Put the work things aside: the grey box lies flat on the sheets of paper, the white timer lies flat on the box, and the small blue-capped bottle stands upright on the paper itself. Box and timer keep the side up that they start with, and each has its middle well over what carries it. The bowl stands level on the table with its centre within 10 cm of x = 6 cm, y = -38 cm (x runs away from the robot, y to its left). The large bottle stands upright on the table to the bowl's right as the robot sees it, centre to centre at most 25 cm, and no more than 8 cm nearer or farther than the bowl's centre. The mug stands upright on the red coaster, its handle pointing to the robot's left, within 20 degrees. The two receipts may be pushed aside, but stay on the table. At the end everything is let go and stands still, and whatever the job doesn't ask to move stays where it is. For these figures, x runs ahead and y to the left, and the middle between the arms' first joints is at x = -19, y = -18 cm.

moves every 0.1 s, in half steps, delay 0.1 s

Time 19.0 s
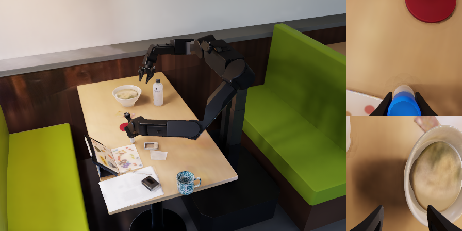C534 R446766747469582453417452470045e526715800 L437787626470584545582499558024e522739577

R502500494 L493474502502502505490
L494478500
L494478500504500506490
L494478500504500506490
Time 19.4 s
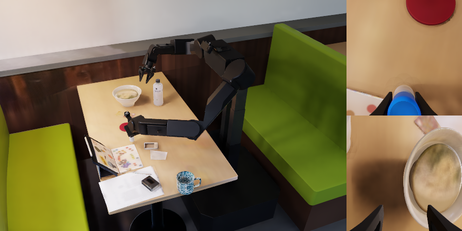C534 R447766747469582452418452470045e526715800 L437786626469584545582499558024e522739577

L494482498
L497488501
L497492501
L497496501
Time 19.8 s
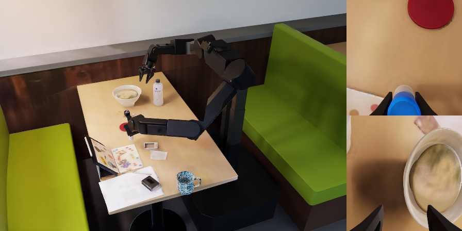C534 R447766747469582452418452470045e526715800 L436784626468583546582500558024e522739576

hold
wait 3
L499500474500492500490
L500500449500486500490
L502502407500476500490
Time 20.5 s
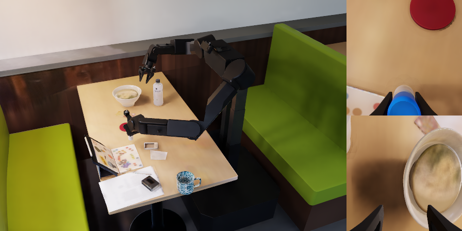C534 R447766747469582452418452470045e526715800 L435783622465582545579500561024e524738574

L503504386500470500490
L507508377501466498490
L509512378501466496490
L508510379501468498490
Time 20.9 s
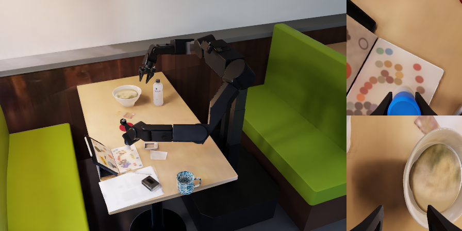C534 R447766747469582452418452470045e526715800 L435782600456582536565501576024e530737566

L506512374501466498490
L506516366501464496490
L508518362500462494490
L506514362499462496490
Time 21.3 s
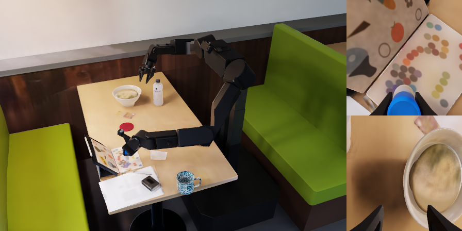C534 R447766747469582452418452470045e526715800 L435782573448582525544501590024e536734559

L502506362501464498490
L504514372499466496490
L507522381498468493490
L509544422500478494490
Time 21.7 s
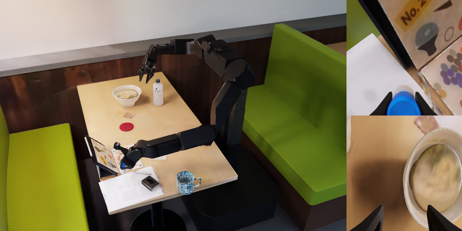C534 R447766747469582452418452470045e526715800 L434781549443581513524501597024e536730556

L511560453500486494490e478494513
L513566481501494492490
L506554507507496494490
L501530509
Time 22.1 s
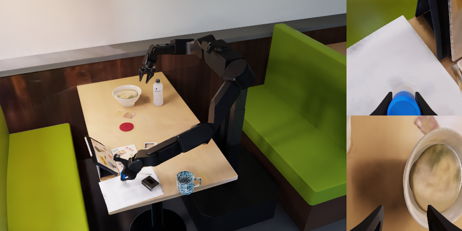C534 R447766747469582452418452470045e526715800 L435789542443582510517500599024e533728556

L503514503
L505512504
L505512504
L505512504
L503512503
L502512505
